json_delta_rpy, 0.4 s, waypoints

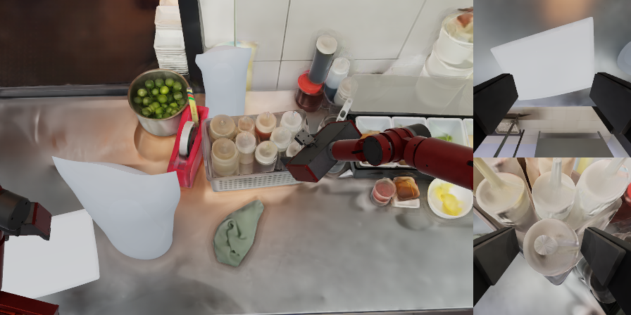R 558 -172 155, 40 39 -83, 69 -72 0, 67. L 385 433 153, 3 1 -100, -1 -100 -1, 78. Camera 65 -11 1197, 42 -2 -91, -4 -100 0

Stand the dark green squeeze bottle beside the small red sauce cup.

{"right": {"position": {"x": 0.0, "y": 0.0, "z": -6.0}, "grip": 0.13}}
